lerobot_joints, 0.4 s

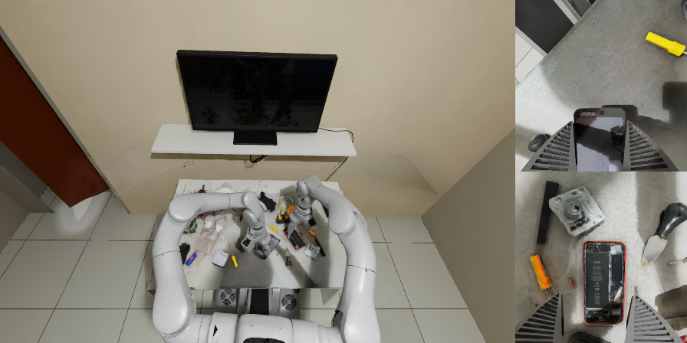R joints 23 -12 -143 -59 -56 62 -9, 557 -168 75, -1 -1 -100, -54 84 0, 81. L joints -17 25 117 -92 32 -54 -35, 416 8 82, -6 -15 -99, 59 79 -16, 62. Camera -78 30 1247, 66 3 -75, 8 -100 3
{"right_j1.pos": 23.2, "right_j2.pos": -11.9, "right_j3.pos": -142.6, "right_j4.pos": -59.2, "right_j5.pos": -55.5, "right_j6.pos": 62.2, "right_j7.pos": -9.0, "right_grip.pos": 68, "left_j1.pos": -16.9, "left_j2.pos": 24.8, "left_j3.pos": 117.4, "left_j4.pos": -92.2, "left_j5.pos": 31.5, "left_j6.pos": -54.3, "left_j7.pos": -34.7, "left_grip.pos": 51}

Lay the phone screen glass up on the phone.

{"right_j1.pos": 24.4, "right_j2.pos": -10.7, "right_j3.pos": -145.7, "right_j4.pos": -59.8, "right_j5.pos": -53.4, "right_j6.pos": 60.6, "right_j7.pos": -10.0, "right_grip.pos": 68, "left_j1.pos": -17.0, "left_j2.pos": 34.8, "left_j3.pos": 115.5, "left_j4.pos": -96.4, "left_j5.pos": 33.5, "left_j6.pos": -54.9, "left_j7.pos": -28.0, "left_grip.pos": 43}
